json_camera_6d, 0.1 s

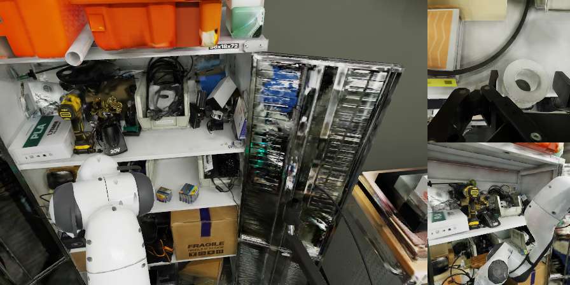R -497 297 1236, -5 14 99, 100 -6 6, 61. Camera 1011, 0 -79 -61
{"arm": {"position": [-0.497, 0.297, 1.236], "rotation": [-0.065, -0.989, 0.133, 0.996, -0.057, 0.062], "gripper": 0.061}}

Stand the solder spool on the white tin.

{"arm": {"position": [-0.497, 0.297, 1.236], "rotation": [-0.063, -0.989, 0.132, 0.997, -0.055, 0.060], "gripper": 0.058}}
